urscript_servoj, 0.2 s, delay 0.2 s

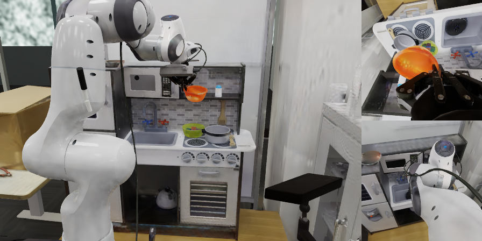R joints -9 11 -8 -105 3 146 -9, 707 -201 284, 50 -12 -86, 19 98 -3, 8. Camera -571 -264 537, 95 6 -30, 6 -100 0
servoj([-0.1558, 0.1973, -0.1310, -1.8268, 0.0587, 2.5521, -0.1639])
rq_move(232)

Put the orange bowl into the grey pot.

servoj([-0.2294, 0.4455, -0.1491, -1.6563, 0.1197, 2.5830, -0.2169])
rq_move(254)
